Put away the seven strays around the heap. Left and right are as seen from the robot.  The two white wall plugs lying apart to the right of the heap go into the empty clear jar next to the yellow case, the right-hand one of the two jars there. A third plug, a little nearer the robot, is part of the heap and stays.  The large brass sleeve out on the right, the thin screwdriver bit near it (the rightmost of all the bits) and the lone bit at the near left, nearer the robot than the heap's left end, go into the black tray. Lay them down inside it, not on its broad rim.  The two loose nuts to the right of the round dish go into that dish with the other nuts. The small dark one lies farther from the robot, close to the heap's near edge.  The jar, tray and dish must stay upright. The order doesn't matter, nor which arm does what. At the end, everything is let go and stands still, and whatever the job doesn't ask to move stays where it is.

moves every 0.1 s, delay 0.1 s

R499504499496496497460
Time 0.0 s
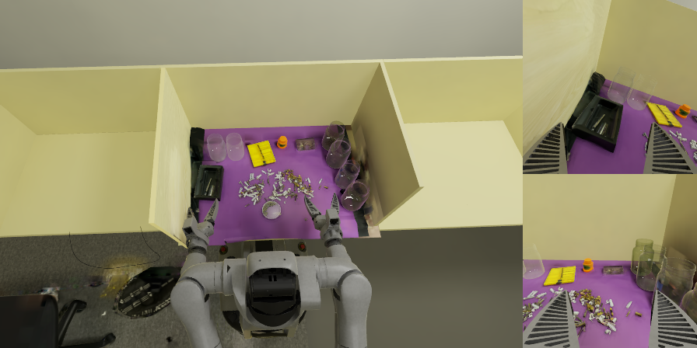C563 R566794376492533594600501509119e557757212 L438800367494540591594471519119e463754206

R497509498492491493460
R494509498490488492460
R493509498489487492460
R493509498489487491464
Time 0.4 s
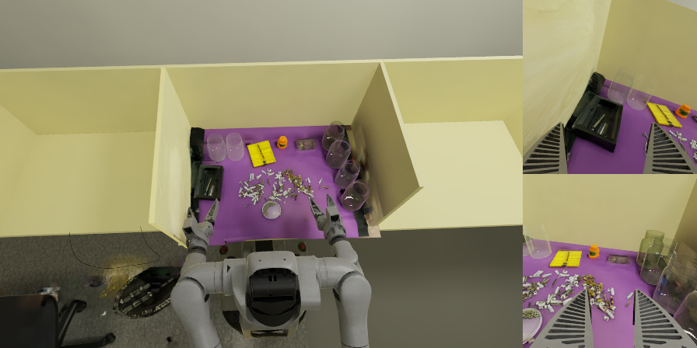C563 R566798374485546588597492521054e567764218 L438800367494540591594471519119e463754206

R493508499490487491488
R493508499490487491500
R496509499489487490500e574524566
R497509500489486489500
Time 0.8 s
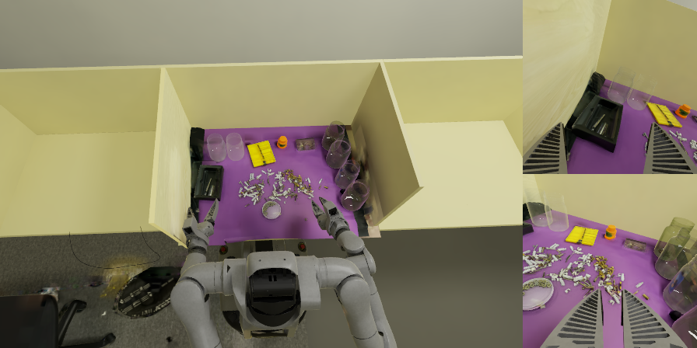C563 R563803372476561575591486540029e591776235 L438800367494540591594471519119e463754206

R498508501490486489500
R501509501490487489500
R502511499488487488500e580441565
R503512498487486486500e568436570
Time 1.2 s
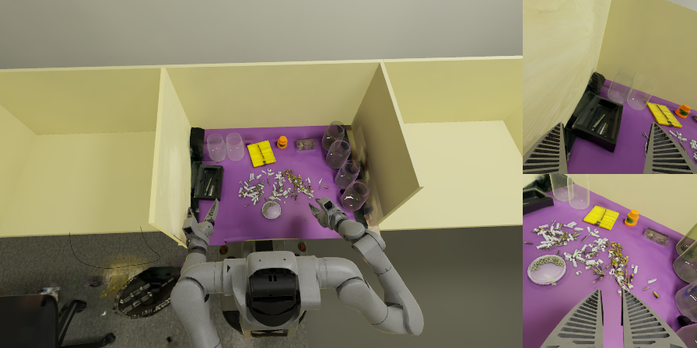C563 R561807371472574562580483557029e615771259 L438800367494540591594471519119e463754206

R502510500487485486500e552435569
R503508503489486487500
R500509501489486489500
R499508500490486490500
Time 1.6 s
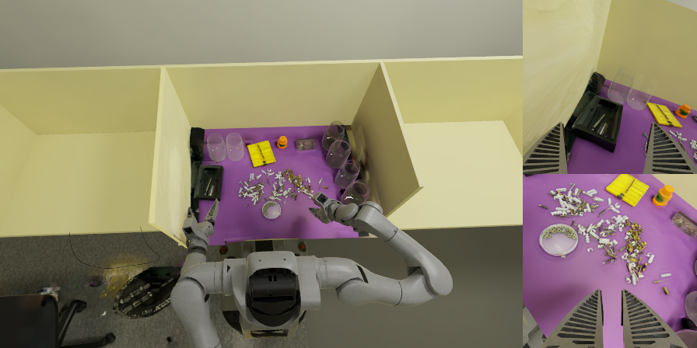C563 R561813369476588541564482575029e633749284 L438800367494540591594471519119e463754206

R499508501490487490500
R499508500491487492500e500484549
R502496511495492492500e499490543
R503494516498491494500e499489539
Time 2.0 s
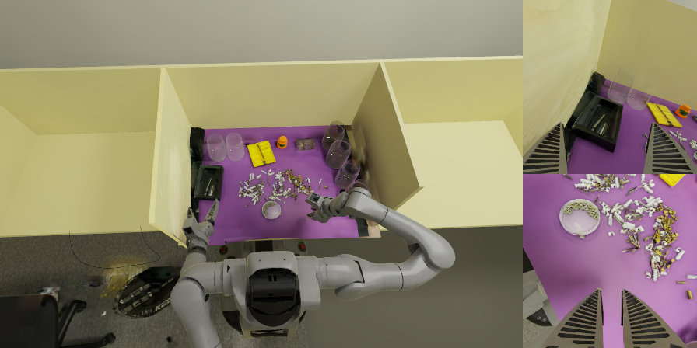C563 R560819364479595524550489586029e634738299 L438800367494540591594471519119e463754206

R501492515498492494500e499482541
R503487515498494493500e499474538
R504489514496491490500e493455555
R503487514497492491500e493457549
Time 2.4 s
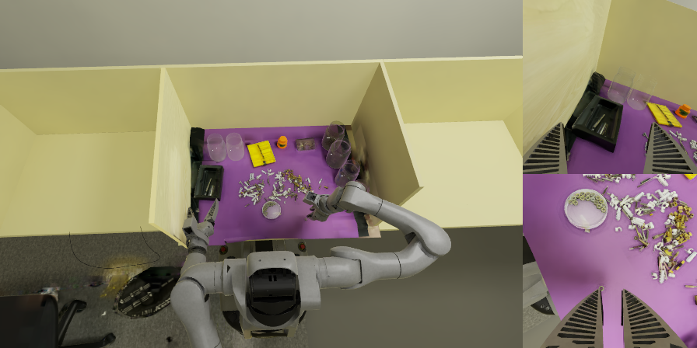C563 R559822364481597518544492589029e633737307 L438800367494540591594471519119e463754206

R502491511493488488500e486447563
R503496508491484484500e478440575
R508500506489481481500e472437580
R517500506491482480500e472435573
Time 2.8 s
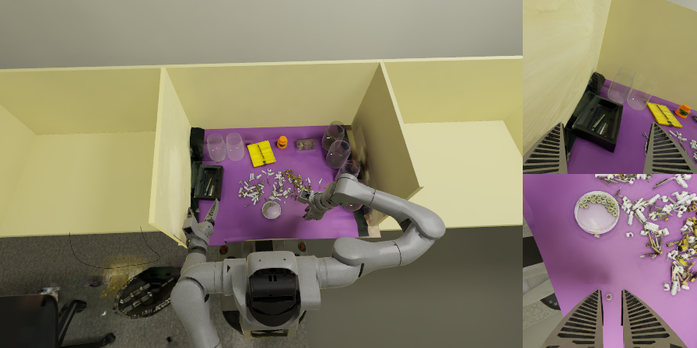C563 R553824363481598509538499593029e630734318 L438800367494540591594471519119e463754206

R524501506494485480500e475438559
R526499510497489483500e480445543
R519496515501493489500e485457528
R503493519504497496500
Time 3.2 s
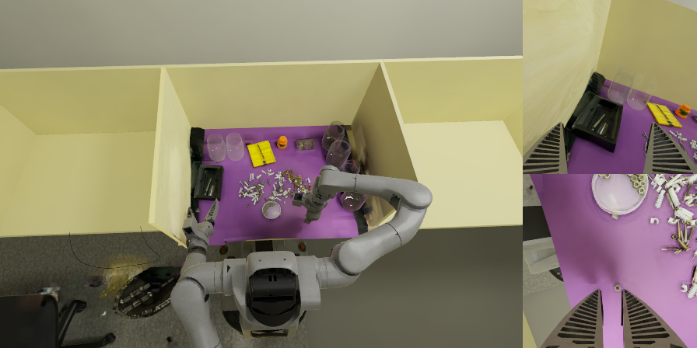C563 R557828360497600498524503597029e623722334 L438800367494540591594471519119e463754206

R496499508
R496504499499499500500
R496505496e495486507
R497505496499499499500e494482507
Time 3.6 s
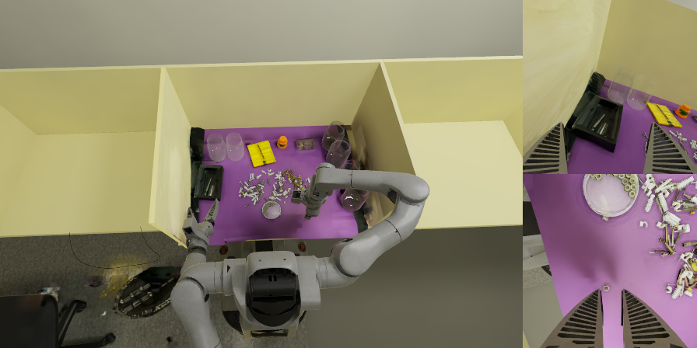C563 R557828362499600499522501598029e621717337 L438800367494540591594471519119e463754206

R495497507
R498499504
hold
hold
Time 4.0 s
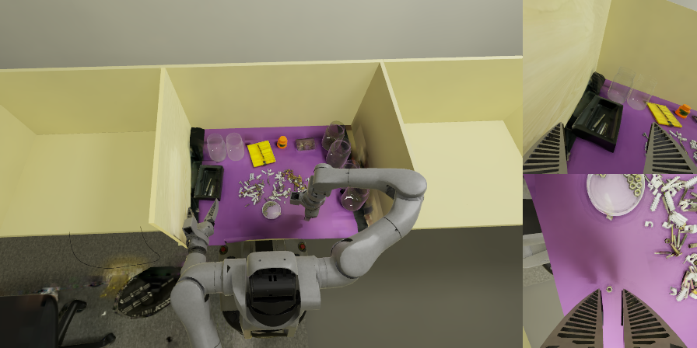C563 R556828362500600499521501598029e619713339 L438800367494540591594471519119e463754206

hold
R497506500500503501495
R496511500500505501495
R497513498499505500500
R497511497499504500500e494492506
R498507498e495486505
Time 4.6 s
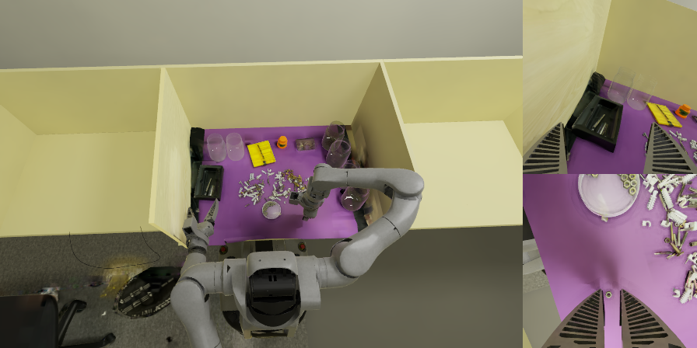C563 R555832361499600499527501596024e619714340 L438800367494540591594471519119e463754206

R497500506
R499501503
R500504500
R500506501e496493503
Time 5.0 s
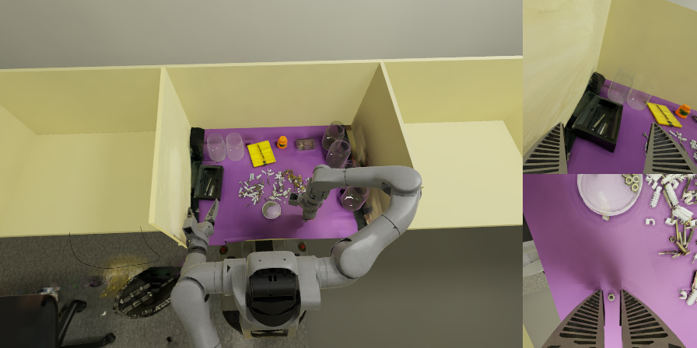C563 R555833362499600499528501596024e617711341 L438800367494540591594471519119e463754206

R500506501e496491504
R498501504
R499501501
R500502500
